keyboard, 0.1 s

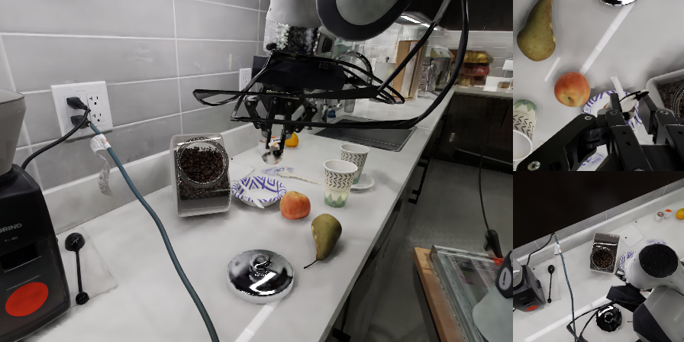R 43 184 570, -7 98 19, -100 -7 -1, 24. Camera 413, 1 40 92, 100 -3 0

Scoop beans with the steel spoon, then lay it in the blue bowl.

> a23 f1 s11 i2 q3 x24
